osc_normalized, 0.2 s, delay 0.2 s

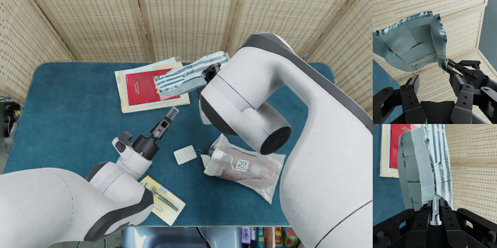R 648 -13 312, 75 38 -54, 49 24 84, 10. L 543 82 250, 83 -51 20, -33 -17 93, 55. Camera 270 15 871, 36 3 -93, 11 -99 1

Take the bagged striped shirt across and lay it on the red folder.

[0.000, 0.000, 0.000, 0.000, 0.000, 0.000, 1.00, 0.170, -0.040, 0.050, 0.000, 0.000, 0.000, -0.30]
